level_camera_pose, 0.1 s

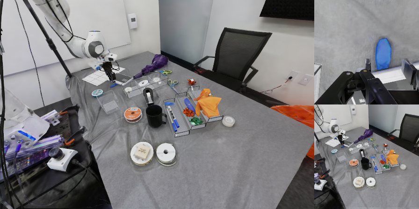R -376 496 833, 1 100 0, -66 1 75, 53. Camera 536, -4 67 74, 100 6 0
R406624458501600500434501575053

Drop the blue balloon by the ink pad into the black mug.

R406626459501600500434501575052
